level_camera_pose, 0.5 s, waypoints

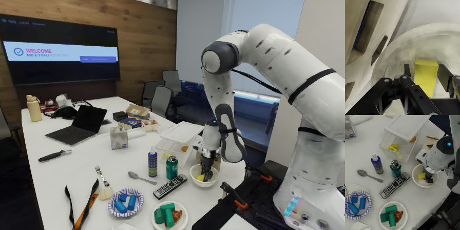R 188 612 756, -1 99 16, 12 16 -98, 45. Camera 637, 1 33 94, 100 -2 0
R547653439499599516512516402045

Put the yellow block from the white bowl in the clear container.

R547653438498599515510515402004
